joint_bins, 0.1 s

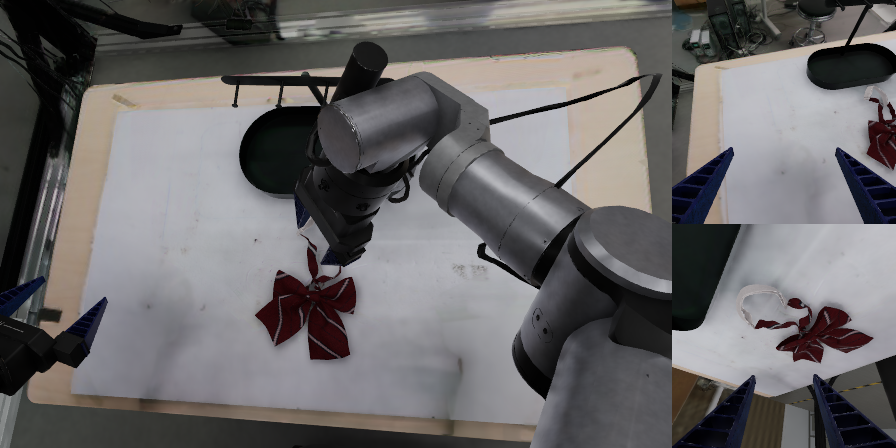R joints -54 -27 56 -67 -83 66 -1, 332 13 121, -16 44 -89, -81 -57 -13, 59. L joints 50 51 -1 -129 28 8 81, 241 322 202, 79 -20 -58, -25 -97 0, 103. Camera 149 -198 859, 26 23 -94, 6 -97 -22

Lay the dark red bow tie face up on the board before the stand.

132 112 128 96 140 123 147 147 128 128 128 128 128 128 128 255
